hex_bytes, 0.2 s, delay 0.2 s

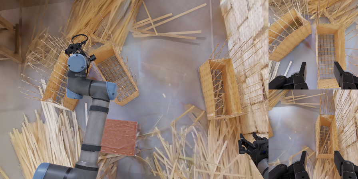R 388 1098 3, -7 79 61, 99 0 12, 49. L -384 1221 390, -18 94 29, 87 1 50, 48. Camera 1512, -9 98 19, 100 10 0

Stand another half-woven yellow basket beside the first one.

8008008008008008007267FF8028FD80080080073F
